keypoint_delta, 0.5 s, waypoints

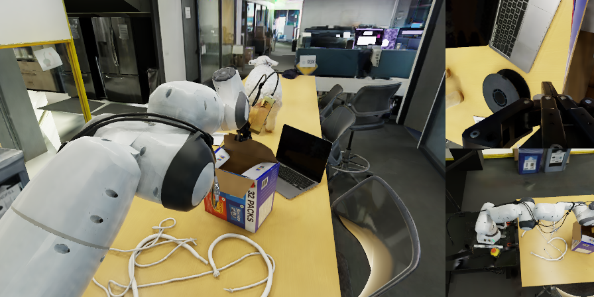R 100 415 933, 29 81 51, -44 59 -68, 0. Camera 706, 0 44 90, 100 1 0

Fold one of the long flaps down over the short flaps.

R479527464491518480485517471
